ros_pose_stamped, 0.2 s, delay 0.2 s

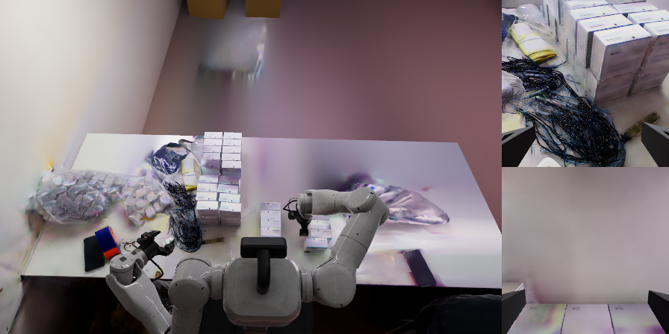R 380 -227 73, 0 0 -100, 100 -1 0, 89. L 248 401 229, 73 -35 -59, -38 -92 6, 90. Camera -186 37 1439, 56 0 -83, 2 -100 1
right_pose: {position: {x: 0.3803, y: -0.2269, z: 0.0730}, orientation: {x: 0.712, y: 0.702, z: -0.002, w: 0.002}}
right_gripper: {position: 0.0890}
left_pose: {position: {x: 0.2480, y: 0.4009, z: 0.2292}, orientation: {x: 0.876, y: -0.160, z: 0.439, w: 0.117}}
left_gripper: {position: 0.0898}

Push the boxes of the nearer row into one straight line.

right_pose: {position: {x: 0.3332, y: -0.2191, z: 0.0725}, orientation: {x: 0.710, y: 0.704, z: -0.002, w: 0.000}}
right_gripper: {position: 0.0895}
